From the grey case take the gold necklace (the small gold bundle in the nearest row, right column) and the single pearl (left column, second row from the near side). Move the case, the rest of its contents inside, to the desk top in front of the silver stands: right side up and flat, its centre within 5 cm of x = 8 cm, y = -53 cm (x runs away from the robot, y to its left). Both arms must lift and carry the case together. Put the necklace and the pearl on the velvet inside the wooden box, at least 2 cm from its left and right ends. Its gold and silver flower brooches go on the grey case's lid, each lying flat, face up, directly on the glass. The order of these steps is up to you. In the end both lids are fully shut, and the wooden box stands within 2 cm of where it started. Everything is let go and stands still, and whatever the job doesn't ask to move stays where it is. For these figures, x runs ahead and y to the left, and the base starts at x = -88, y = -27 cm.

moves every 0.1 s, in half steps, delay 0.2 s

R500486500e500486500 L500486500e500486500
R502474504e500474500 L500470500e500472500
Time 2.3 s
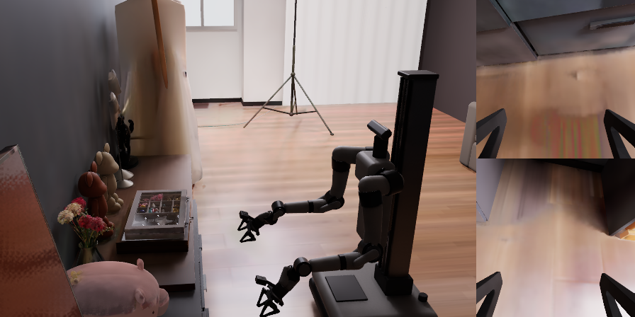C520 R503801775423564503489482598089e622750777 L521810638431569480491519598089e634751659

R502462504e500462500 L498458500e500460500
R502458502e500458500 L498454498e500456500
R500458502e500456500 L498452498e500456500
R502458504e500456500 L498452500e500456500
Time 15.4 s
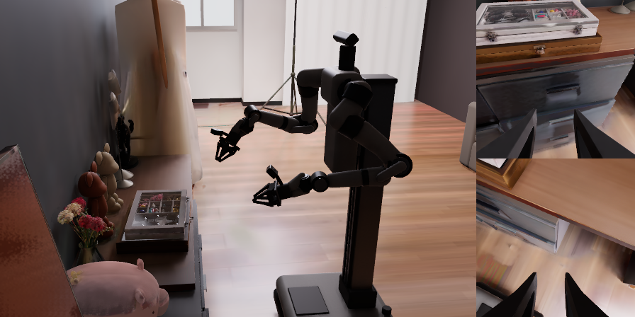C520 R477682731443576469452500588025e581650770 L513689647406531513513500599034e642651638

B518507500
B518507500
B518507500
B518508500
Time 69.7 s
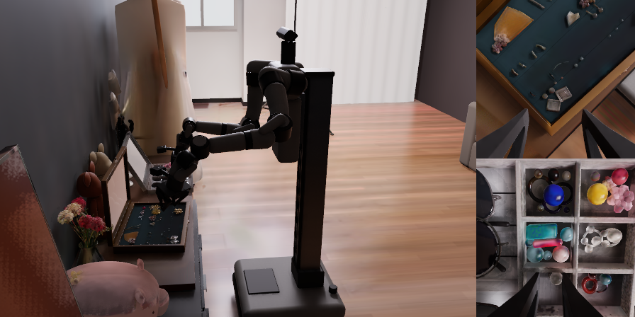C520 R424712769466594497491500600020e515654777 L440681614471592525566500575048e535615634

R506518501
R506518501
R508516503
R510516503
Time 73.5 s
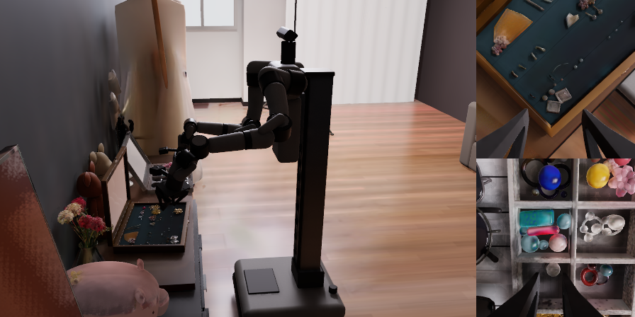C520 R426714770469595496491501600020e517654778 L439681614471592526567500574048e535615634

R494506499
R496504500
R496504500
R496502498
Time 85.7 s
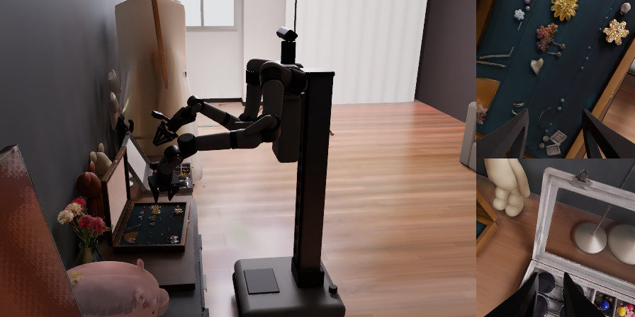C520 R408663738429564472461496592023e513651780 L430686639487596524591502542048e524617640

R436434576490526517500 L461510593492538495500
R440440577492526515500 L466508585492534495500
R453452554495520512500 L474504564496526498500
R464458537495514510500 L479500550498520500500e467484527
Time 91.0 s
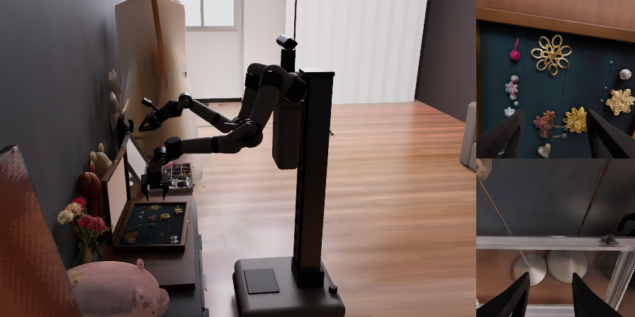C520 R386655767415553492491500600038e503653776 L421698664494598519597501523056e512626651

R468508537501500492500 L511506485508462505500
R466504537503498494500 L513508485506462503500
R466504537503498494500 L515510485506462501500
R466504537501500494500 L515510487506464503500
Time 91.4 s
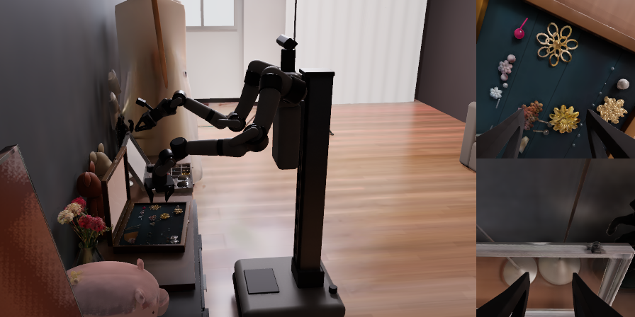C520 R381658773419558492490500600038e498648779 L424699661487597520587501549056e517630648

R466502537501500494500 L513510485506464503500
R465500535501500494500 L515512487506462503500
R469500533503500494500 L511512493506462505500
R473500530 L508512499504462504500
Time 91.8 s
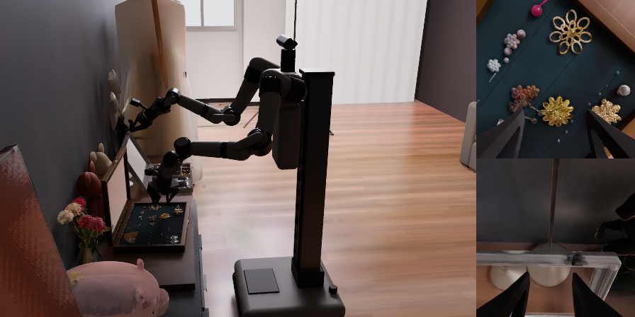C520 R375660779423563492490501600038e492641782 L427700658480596519571501571056e520634649

R478502520500500500500 L506514505506462505500
R484510517 L503512508506464505500
R487514513 L503512506504464504500e505540529
R487514507 L503512508504464504500
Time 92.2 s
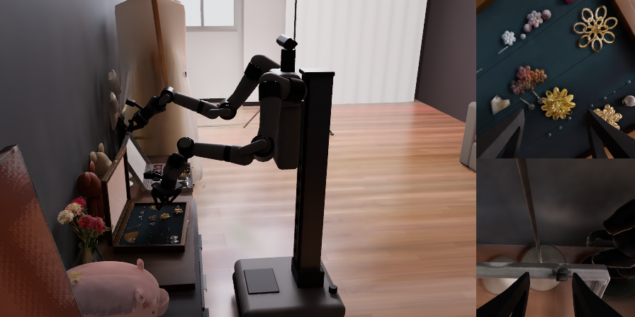C520 R371661782424565491490501599038e489636783 L428701656472595513548502588056e523641652

R489512507 L503512506506464505500
R489510505 L503512506506464505500
R492506501 L503512506504478502500
R494506499 L501510506502476504500
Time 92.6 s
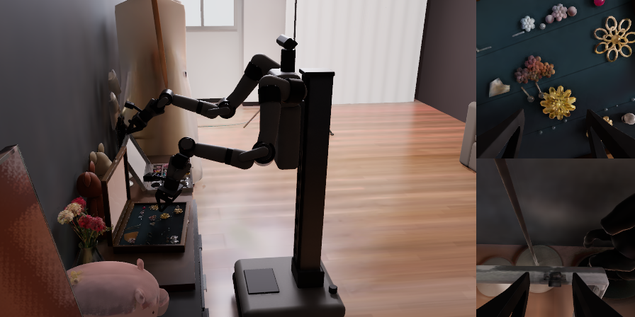C520 R369664784424565492490501600038e488634783 L429702656468594508527501596056e523648658

R494508501 L500508496500466504500
R494510501 L502510500502466504500
R496514504 L503512508504472504500
R498512504 L504508502502482502500
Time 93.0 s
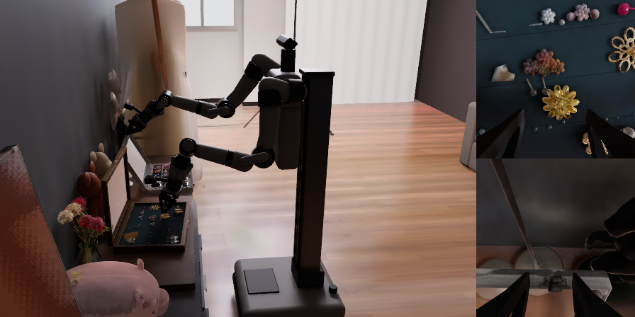C520 R368665783424564492490501600038e488634783 L430704656464593501505500600056e523654668

R500508504 L502506502502494500500
R500506504
R500508502 L498502496
R500508502 L498502498
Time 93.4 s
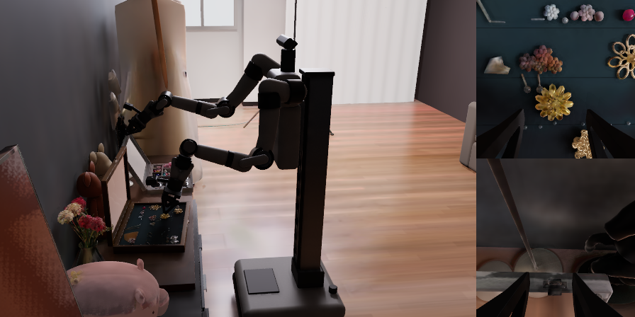C520 R368665783424564492490500599038e487633782 L430704657463593500498499600056e523657673

R500508504 L500502498
R500506502
R500504502
R500504502
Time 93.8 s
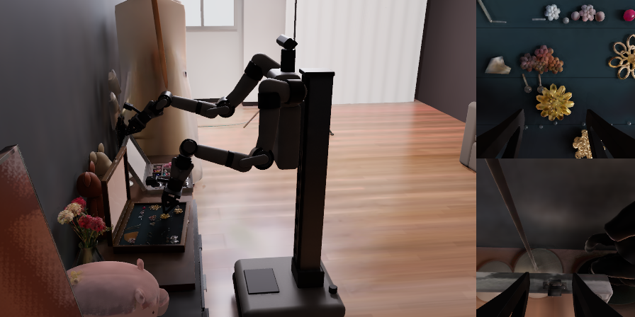C520 R368665783424564492490501599038e487633782 L430704657463593500497499600056e523657673

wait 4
R500502504500500500494 L498510498
R499502508500500500494 L498516498
R501502506500500500489 L500520500
R500504500500500498489 L500522500
R500502500500500500489 L502518500
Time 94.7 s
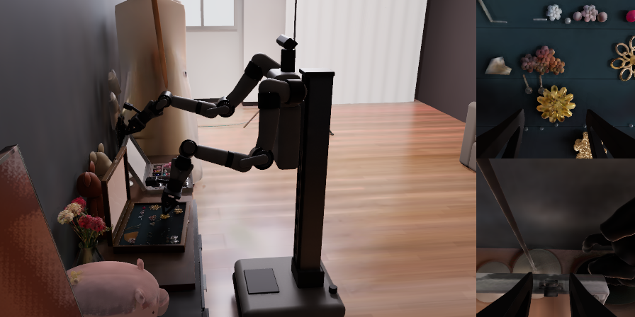C520 R367665784424564492490501600029e487633782 L430706656463593500497499600056e523657674

R500504498500500500489 L502518498
R502502498500500500490 L500518500
R502502498500500500492 L500516500
R500502498500498500493 L500514500
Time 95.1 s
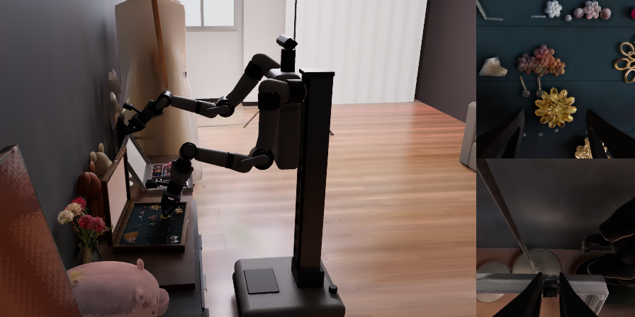C520 R367665784424564492490501600015e487633782 L430708656463593500497499600056e523657675

R500502500500498500495 L500512498
R500502504502500500495 L500512498
R500502504502500500504 L502514500
L502512500
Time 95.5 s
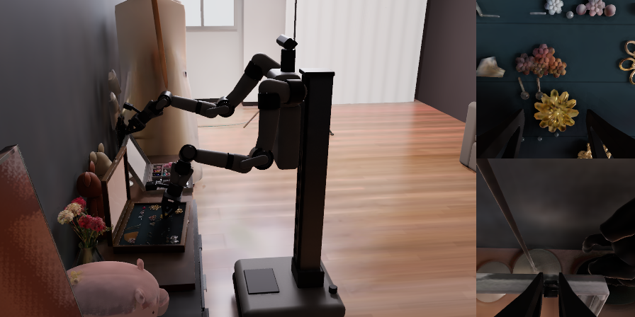C520 R367665784424564492490501600014e487633782 L429710656463593500497499600056e523658675

L502508500
L502506500
L500504500
L500504500
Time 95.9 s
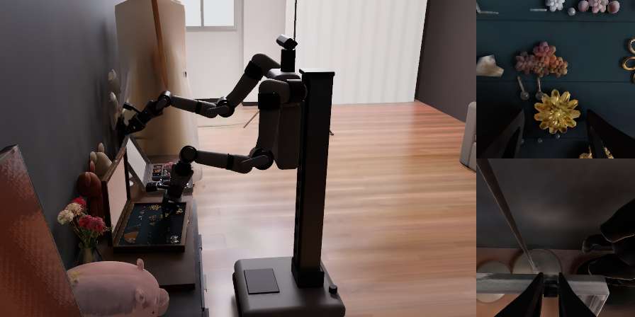C520 R367665784424564492490501600014e487633782 L430711656463593500496499600056e523658675

hold
L500504500
L500504500
L502504500
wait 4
L496504502
L494504503
L492504503
L496502504
L498502504
L498502504
L498502504
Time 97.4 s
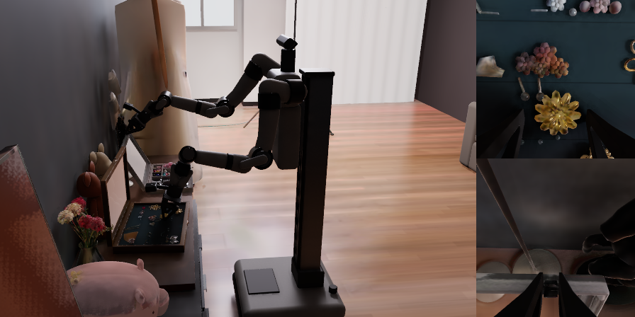C520 R367665784424564492490501600014e487633783 L429711656463593499496500600056e522657676

L498502504
L498504502
hold
L498502504
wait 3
R514496501 L500502500500500500494
R528488501 L500502500500500500494
R546482505 L500502500500500500489
R558482504498500502500 L500502500500500500489
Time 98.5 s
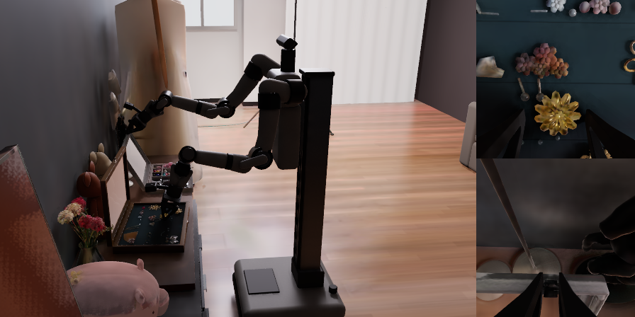C520 R370664784424564492490500599014e489636784 L429711656463593499496500600051e522657676

R566484505500500504500 L500502500500500500489
R570490505500500504500 L500502500500500500491
R548498503 L500502498500500500494
R548502503498500504500
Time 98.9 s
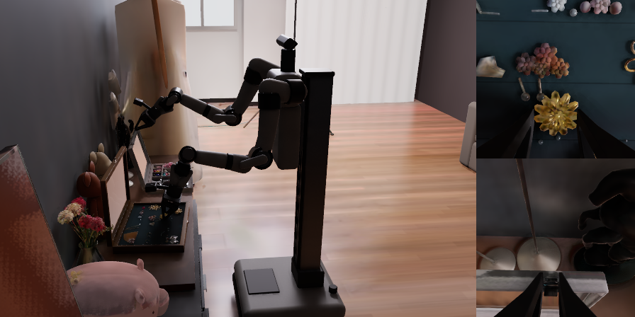C520 R382660786422562492490500600014e498646786 L429711656463593499496499600037e522657676

R564502504497500508500
R552502503497500508500
R552510501497500506500 L500504500498500500506
R566512505497500506500 L502504498
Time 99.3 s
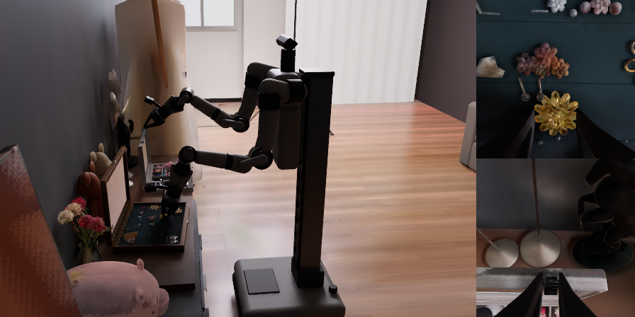C520 R392659786419558492490500600014e507655788 L429711656463593499496499600037e522657676

R556512503497500506500 L500502498
R552518505497500506500 L500490500
R562524506497500508500 L500478500
R554522505497500506500 L500480500
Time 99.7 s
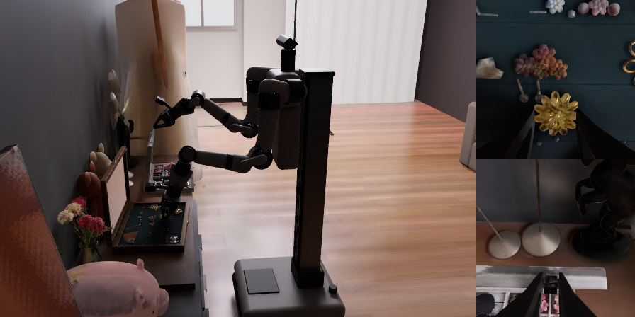C520 R402659787416554492490500600014e518661789 L429711656463593499496499600037e522657676

R552528505497498506500 L500478498
R562536506497498510500e585526510 L500470502
R554532505499500508500 L498472504
R550540503499500506500 L497478510502510502500
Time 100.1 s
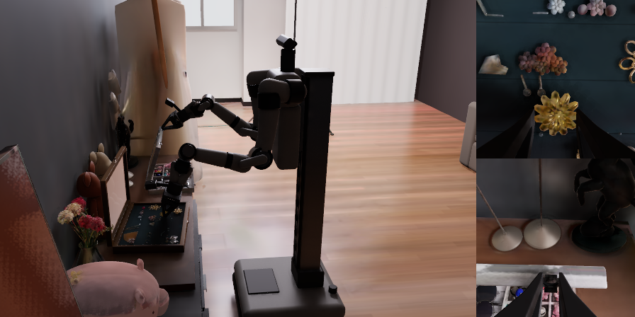C520 R412661788413548491490500599014e529666789 L430708656464593498496500600037e522657675

R556548507497500508500 L502486518502520500500
R552544507 L505488511500516500500
R550552507498500502500 L505490513500520500500
R552556507497500508500 L506492527502530500500
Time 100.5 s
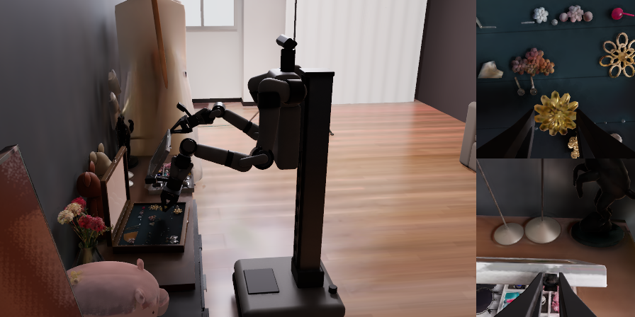C520 R423667789409541491490500599014e546669789 L429703658463593501505501600037e523656670

R548554507e572498505 L506496521500524500500
R546562506498502504500e568494506 L505492515498524502500
R546568504499500510500 L504492526500530502500
R542566506 L504494522502524500500
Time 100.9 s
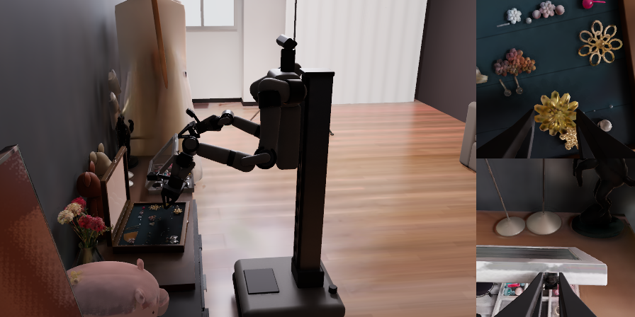C520 R430672790406534490489500599014e558669789 L431703662464593507519500598037e525654664

R539572508498502504500 L504494516500524500500
R537576507499500510500 L506492527500532500500
R535568507499502506500e536492503 L506494523500524500500
R530566505498502504500e524494506 L506492519500524500500
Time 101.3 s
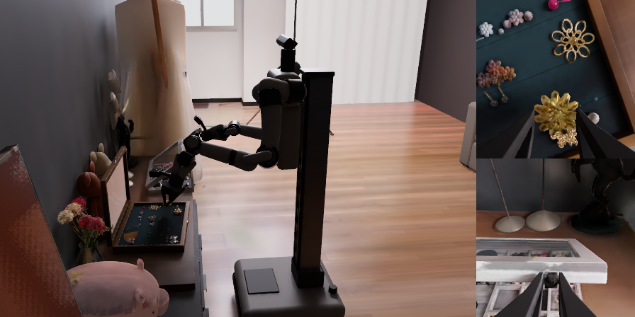C520 R437682791403523490490500599014e569667788 L432702668466593515541500591037e527650657

R526564502499500510500 L507492531500534500500
R524568502499500510500 L509492537502540500500
R522568502497500508500 L509490531500538500500
R512542501 L507492515500522500500e496472476
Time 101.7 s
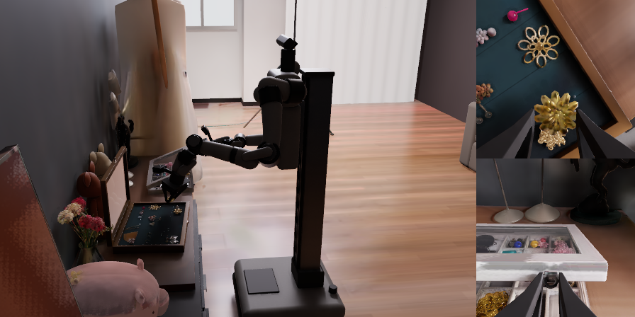C520 R442694792402516490490500600014e573666788 L433701674470593522559500581037e528645652

R506532501500502504500 L504492520500524500500e494472477
R504528500499502508500 L504494520498528502500
R504530500e489504505 L504494516498522500500
R502524500500500504500e491504511 L507498511498520498500
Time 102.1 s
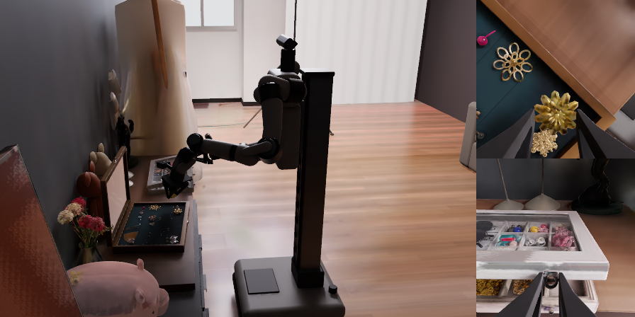C520 R445702792401512490490501600014e573666787 L434699679474592529574500567037e528640648

R500518500 L505496515500522500500
R500518500500500504500 L505496513498520500500
R500514500 L505498507498516500500
R500514502 L503498506498514500500
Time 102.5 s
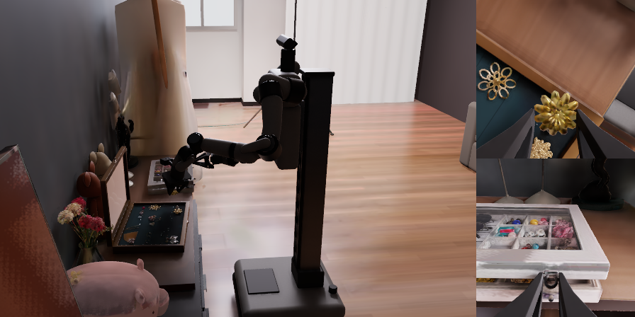C520 R445706792401510490490500599014e571667787 L435698683479592532583500556037e527637646

R500514502500500504500 L503500506498514500500
R500516502 L505500511498516500500
R500514500 L505500507498514500500
R498510500e493502507 L502500498498508500500
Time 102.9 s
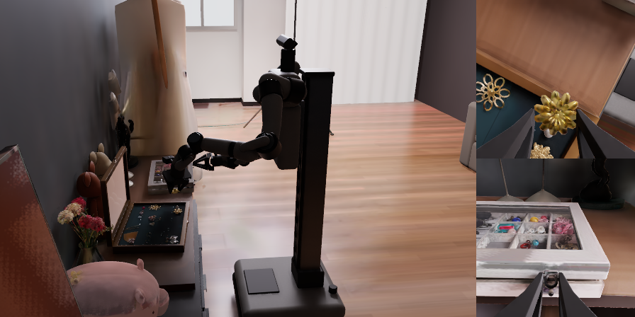C520 R445709792401508490490500599014e570667788 L436698686482592534588500547037e526635645

R498506500e495502510 L501500494
L500502496
L502502496
L502502496
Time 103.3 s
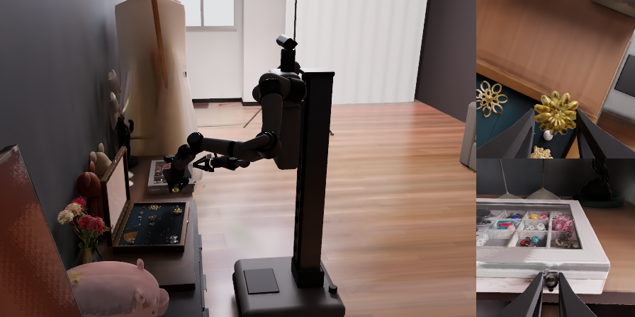C520 R445710792401508490490500599014e569667788 L436697686482592535589500545037e526634645

hold
hold
hold
hold
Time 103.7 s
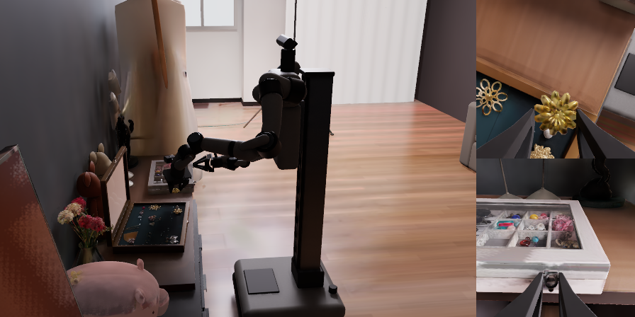C520 R445710792401508490490500599014e569667788 L436697685483592534590500544037e526634644

hold
hold
R500502500498502502522 L498500520500502500500
R500502500498502502522 L498498540500506500500
R500500502500500500515 L495492580502510500500
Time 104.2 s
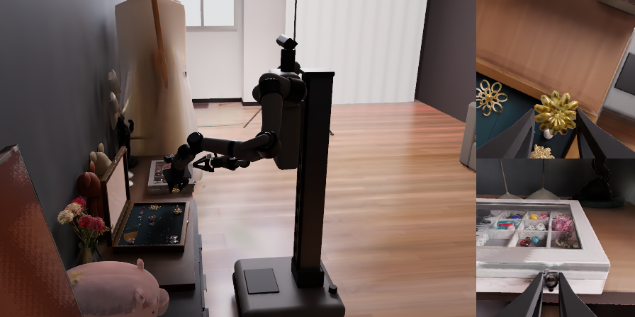C520 R445710792401508490490500599021e569667788 L436698686483593533590501543037e525634645

R500498504 L490488604502512500500
R518498506 L488484625504516500500
R534502505 L486482629502516502500
R547498509500498496500 L487480633502518502500
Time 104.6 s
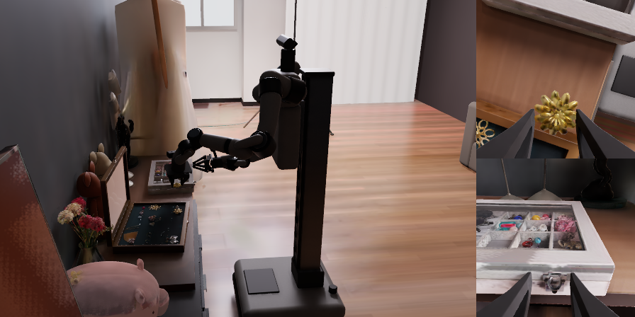C520 R445708791401507489489501599035e571666789 L436696704487593535594500535037e519635651

R553498515503498490500e551476535 L487478637504518500500
R540484520506488475500e552464565 L486482623502514500500
R526476521508478459500 L487486613502514502500
R516472518509478465500 L493500598502508500500
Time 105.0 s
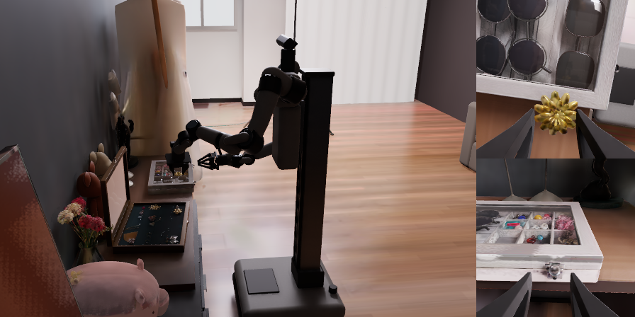C520 R453707793402515487487502599035e577663794 L435694729492593536597500523037e509636663

R514484501504482474500 L492510584
R510500497501490486500 L493518578
R510510499501496494500 L491520577
R506508501 L494524564
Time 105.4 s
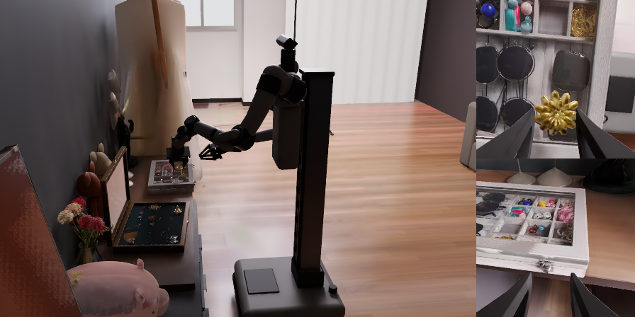C520 R454701796408533477476500597035e581657803 L433695745494593536598499519037e503637675

R506508501 L499528550
R506508501 L498530526
R506508501 L499528512
R506506503 L497522506
